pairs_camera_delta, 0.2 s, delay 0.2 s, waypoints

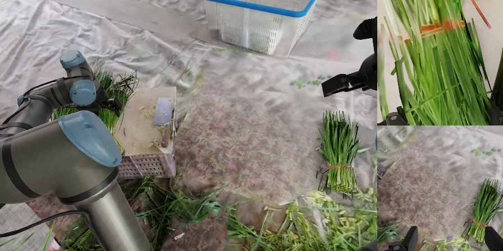R 377 -86 565, 6 14 99, 99 -16 -4, 88. L -349 -42 1017, 11 59 80, -99 3 12, 87. Camera 1046, -11 -59 -80

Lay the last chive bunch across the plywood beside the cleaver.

R: position x=+47 y=+33 z=+69 rotation rx=-3.3 ry=+3.0 rz=+3.7 | L: position x=-15 y=-46 z=-67 rotation rx=+0.0 ry=+0.1 rz=+0.2 grip=+1
